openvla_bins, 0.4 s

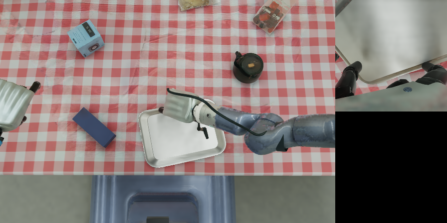R 47 9 847, 19 26 95, -93 -27 26, 99, tips 1 73 139, -8 161 142, -16 91 88, -32 91 75, -50 89 66. L -351 -22 703, 8 3 100, 42 -91 0, 71, tips 13 82 128, 28 141 142, 27 87 81, 43 82 71, 59 85 60. Camera 862, 2 -22 -98

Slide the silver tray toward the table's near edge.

139 155 122 126 127 130 255 128 128 128 128 128 128 128 128 128 128 128 128 128 128 128 128 128 128 128 128 128 196 128 128 128 128 128 128 128 128 128 128 128 128 128 128 128
